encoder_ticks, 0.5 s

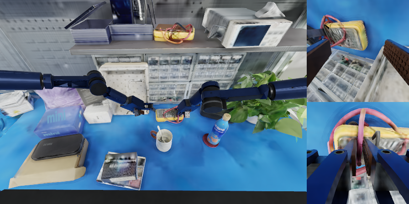R joints -8 52 -100 -116 -54 77, 533 -150 64, 38 20 -90, -19 97 13, 9. L joints 6 52 -86 87 -30 -54, 512 29 107, 31 -57 -76, 23 82 -53, 72. Torso joints 28. Base. Camera 19 0 644, 73 1 -68, 1 -100 0
1959,2644,912,724,1429,2929,9,2116,2643,1064,3034,1710,1435,72,28,0,0,2048

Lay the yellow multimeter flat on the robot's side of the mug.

1960,2644,914,730,1425,2928,30,2116,2646,1068,3034,1710,1435,75,28,0,0,2048
